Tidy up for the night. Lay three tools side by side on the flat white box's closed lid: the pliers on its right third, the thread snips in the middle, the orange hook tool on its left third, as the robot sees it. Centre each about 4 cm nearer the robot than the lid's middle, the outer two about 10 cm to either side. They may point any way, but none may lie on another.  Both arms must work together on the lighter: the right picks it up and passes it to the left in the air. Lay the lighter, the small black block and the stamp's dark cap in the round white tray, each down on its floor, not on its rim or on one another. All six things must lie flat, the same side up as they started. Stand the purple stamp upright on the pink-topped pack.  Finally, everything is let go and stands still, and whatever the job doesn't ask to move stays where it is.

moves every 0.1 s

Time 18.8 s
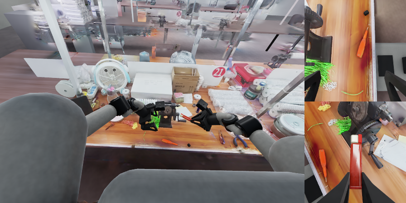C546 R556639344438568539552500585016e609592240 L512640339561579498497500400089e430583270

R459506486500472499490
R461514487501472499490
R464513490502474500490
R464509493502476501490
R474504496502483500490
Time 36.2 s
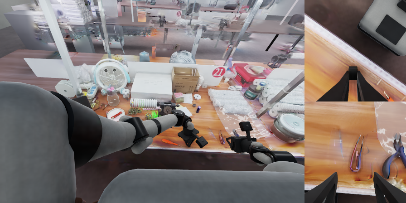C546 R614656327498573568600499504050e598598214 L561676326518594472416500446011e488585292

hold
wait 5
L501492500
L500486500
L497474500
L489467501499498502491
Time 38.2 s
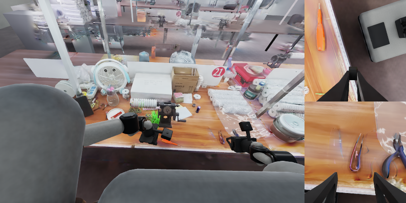C546 R614656327498573568600499504050e598598214 L507653318534594491472502404010e426574271

L432493516499473501491
L433493521499473501491
L437493528499473502491
L441493531499474502491
L447492538499475501491
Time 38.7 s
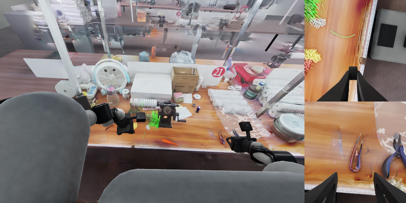C546 R614656327498573568600499504050e598598214 L481649331535594505513501401010e417566263

L447493542499475501491
L453493547500475500491
L460493551500476500491
L469504552500479499491
L474512554501481498491
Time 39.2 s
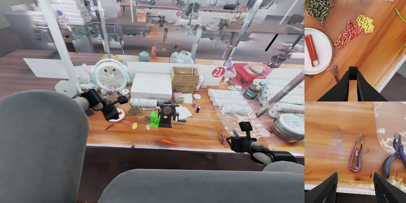C546 R614656327498573568600499504050e598598214 L455651356527594519556501417011e421571269

L481523547500484498491
L487530540500487498491
L496522530500492498491
L501511521501496498491
L504498514
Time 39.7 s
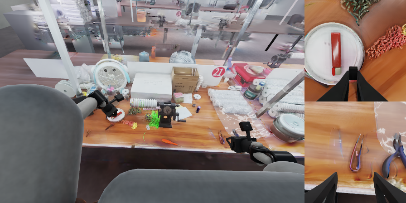C546 R614656327498573568600499504050e598598214 L449663370524594523569500428011e434580279

L502494508
L499495504
L499496503
L499495503
L500495503
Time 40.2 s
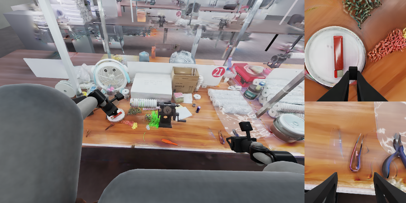C546 R614656327498573568600499504050e598598214 L449662371524594524570500428010e434580280

L500497502
L500498501
hold
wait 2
L502505502
L504511503
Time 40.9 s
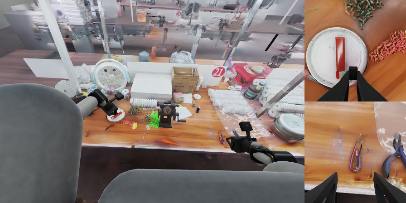C546 R614656327498573568600499504050e598598214 L449663372524594524570500428010e435580280

L508521504
L509528505
L507523503
L506514502
L503505504
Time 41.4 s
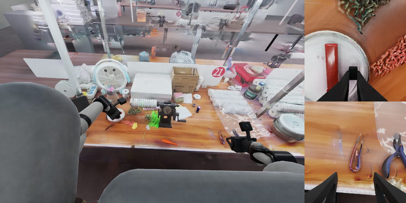C546 R614656327498573568600499504050e598598214 L451674373525594523569499428010e443583284

L500504502
L500503501
L500501501
L500500501500499501514
L500499501500499501509
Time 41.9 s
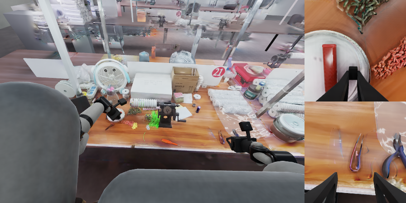C546 R614656327498573568600499504050e598598214 L452675373525594523569499428011e445584285

L499499501501500501507
L498498501
L497499500
hold
hold
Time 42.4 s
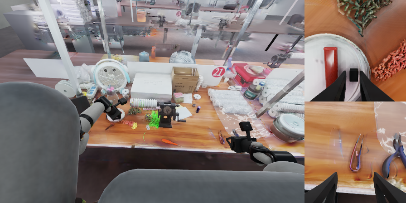C546 R614656327498573568600499504050e598598214 L452675374525594524569500428019e445583285

hold
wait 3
L500493500
L500486500
L499475499
L497468497
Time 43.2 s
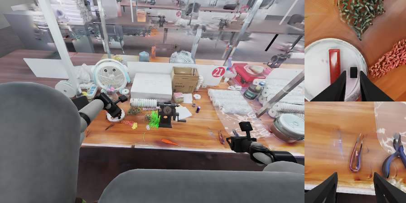C546 R614656327498573568600499504050e598598214 L453670374525594525569501427019e442582284

L500456488499502500527
L503449477499506500527
L509454464499511500515
L512465453498514501500
L523488443497517500500
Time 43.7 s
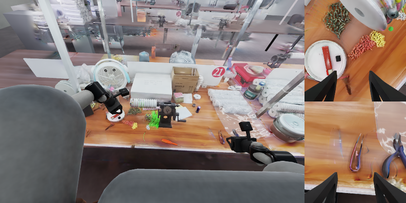C546 R614656327498573568600499504050e598598214 L459646364529593523558503418045e424572274

L529500442498519500500
L536509445498521500500
L540510450498522500500
L545509459500523500500
L549508463500523499500
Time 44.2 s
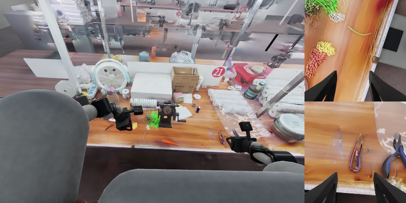C546 R614656327498573568600499504050e598598214 L480649337534594508521501402045e419568266

L555508468499523499500
L560505475499523498500
L565502485500523498500
L564504490500522498500
L560507493500519499500
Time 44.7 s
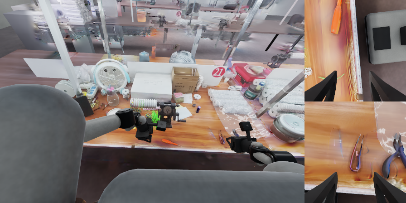C546 R614656327498573568600499504050e598598214 L508655325536593494483500401045e428575273

L558506496500518499500
L542504499500513499500
L528501501500508499500
L512499500499504500500
L502500498
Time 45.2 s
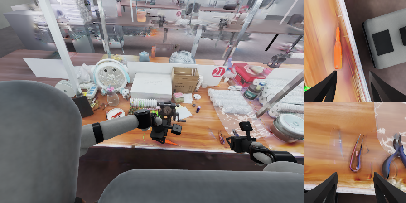C546 R614656327498573568600499504050e598598214 L523656325536593489469501405045e438581279

hold
hold
hold
hold
hold
hold
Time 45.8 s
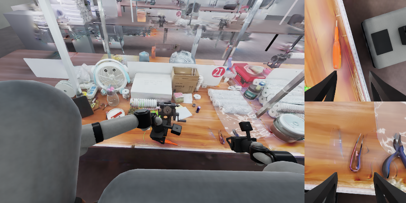C546 R614656327498573568600499504050e598599214 L523657324535593488468500405045e438581279

hold
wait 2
R500504503500501500500 L503504503
R500509506 L505510505
R500521515500504500500 L513522510
R502529523501506499500 L519531515
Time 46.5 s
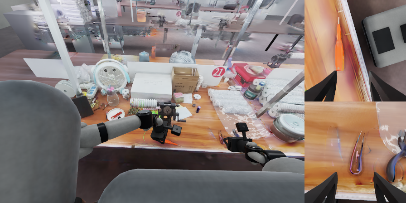C546 R614664330500574567600500500050e597600218 L524664327533593487467499406045e443583281

R500529523501505500500 L520533515
R503524519502504499500 L518528513
R504516512 L513518511502499498500
R501511506 L508511508
R501505502 L505505505
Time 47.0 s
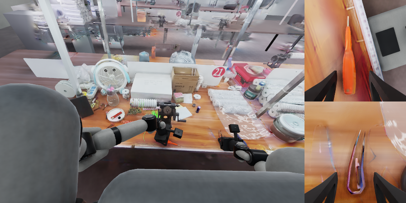C546 R614674335503573568600500495050e595604226 L529675331534593486466499406045e453589282

R500503502 L503503505
R500502501 L503502503
R500502501 L503502503
R500500501500499500463 L503500503501498498462
R499499502500499500463 L503500503501498499462
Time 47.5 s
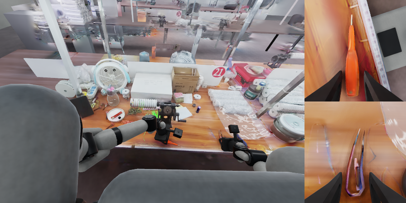C546 R615676336504573568600499495032e595604227 L529676332534593487466500406022e454590282

R499499501500499500476 L502500501500498499477
R499499500500500500488 L501500501500499499494
R499499500500500500488 L501500501500499499494
R499500500500500500488 L501500501500499500494
R500500500
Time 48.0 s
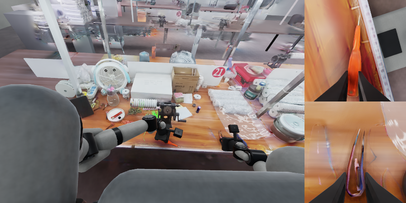C546 R614676336504573568600499495026e595604227 L530676332535593487467500406014e454590282

R500499500
hold
hold
R500492500 L499493498
R500486500 L499486497
R495469503500499499490 L495469491
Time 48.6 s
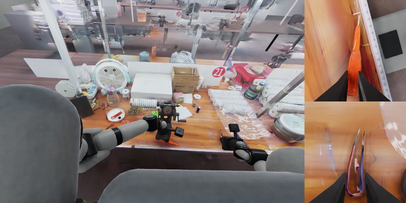C546 R614672336503573568600500496026e595604227 L531673331536593489468501405014e452589281

R489458504 L486460484
R472455510500497499490 L473449489500497501490
R458460514500495500490 L463447493499493501490
R447464516500494501490 L457451508499486501490
R449460519501495500490 L453456524499479502490
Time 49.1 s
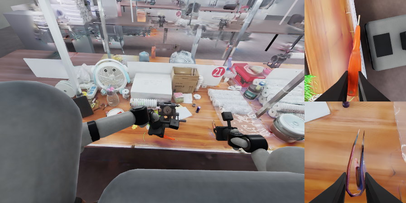C546 R596654341499574568600499503026e594605228 L518650329538592493482500402014e435579278

R449459520501495500490 L453457534500476502490
R449459520501495500490e481511525 L458456532501477500490
R449458520501495500490e475512528 L459456531501477500490
R449457520502495500490 L458457530500476501490
R451457521502495500490 L458461530499476500490
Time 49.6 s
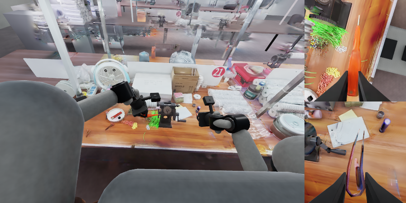C546 R569637350491574567599500513026e585609241 L496631347536593509526499404014e427572276

R452458520502495500490 L457463532500476500490
R449464521502495500490e464505537 L455476534501474500490
R445470522502495500490e459503536 L456488533500474500490
R439480522501494501490 L456498533499473500490
R441488522500494500490 L462500532499474498490
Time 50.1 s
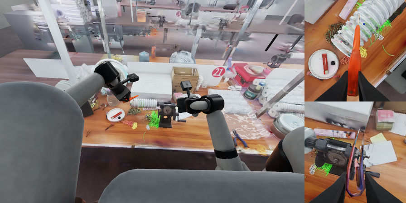C546 R540625360484573566597500523026e569610259 L470623365526593526568502427014e428573278

R444491522500495499490 L462507534500474498490
R442490522501494500490e461491527 L461517534500474498490
R440489523502494501490e459489525 L467528529500477499490
R438491522500494502490 L471530527500479499490
R437493522500494501490 L484521520500487498490
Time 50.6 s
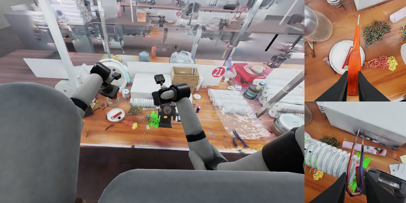C546 R510624370477574563594500534026e552605272 L450635379514594533592500462014e439581284

R440492523502494500490 L492510515501493499490
R443492521502494500490 L500498511502497499490
R448493520501495500490e462477518 L501491509503499500490
R463492515501497500490e467482510 L502490507
R471492508500497502490 L501492506
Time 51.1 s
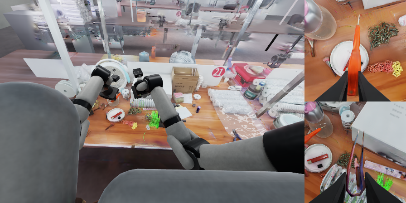C546 R485622379472573562591499542026e538596281 L449639381512594533594499467014e443582286

R488496504 L502492505
R499501501 L502491505e497493502
R503499501 L501492505e497493502
R503499501 L502495503
R503500501
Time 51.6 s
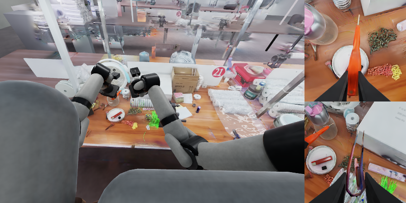C546 R483622380471573561590500543026e536594282 L450636383512592536594500467014e443581286

R503500501 L501502498
R502500501
hold
hold
hold
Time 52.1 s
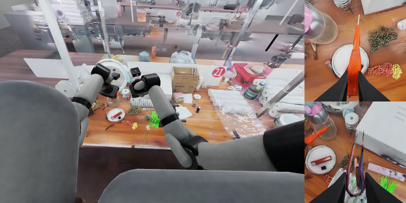C546 R483622380471573561590500543026e536594282 L449637383512593535594500466014e443581286

hold
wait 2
B504498500
B508495500
B512492500
B515490500
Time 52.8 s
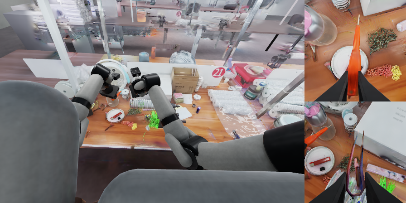C545 R482615383471573561590500543026e535588286 L448630386512593535594500467014e441574290

B516489500
B516489500
B516489500
B515489500
B515489500
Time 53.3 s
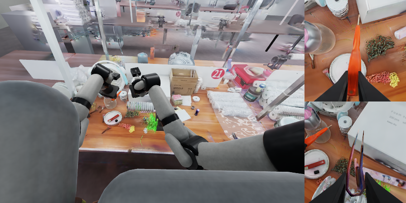C545 R478618383471573561590500543026e530590285 L444633386513593535594500466014e437577289

B515489500
B516488500
B516488500
B516488500
B516489500
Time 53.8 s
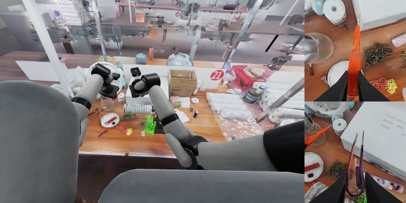C545 R483618386471573561590500543026e537591288 L450633388512593535594500467014e443577292

B516489500
B516489500
B516489500
B516488500
B516489500
